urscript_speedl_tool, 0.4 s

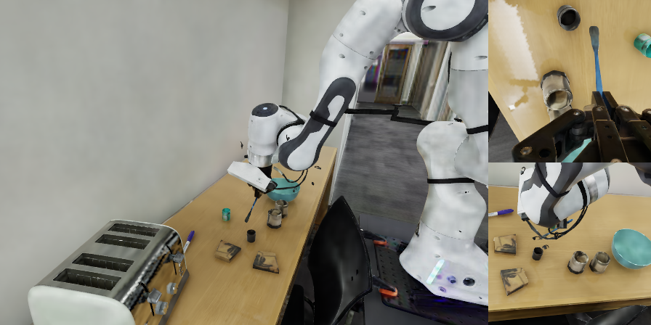R 60 436 807, 0 94 35, -82 -20 53, 7. Camera 607, 1 37 93, 100 -2 0

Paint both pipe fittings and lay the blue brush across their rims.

speedl(in_tool([0.011, -0.047, 0.018, 0.16, -0.05, -0.05]), a=5)
rq_move(254)
